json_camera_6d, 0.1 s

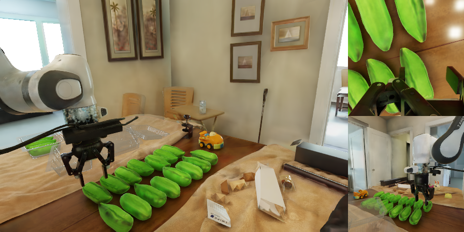R -231 183 635, 11 97 22, -83 21 -52, 62. Camera 435, -2 -96 -27
{"arm": {"position": [-0.231, 0.183, 0.635], "rotation": [0.552, 0.125, -0.825, -0.827, 0.207, -0.522], "gripper": 0.062}}

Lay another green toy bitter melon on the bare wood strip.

{"arm": {"position": [-0.271, 0.172, 0.675], "rotation": [0.427, 0.157, -0.891, -0.902, 0.139, -0.408], "gripper": 0.067}}
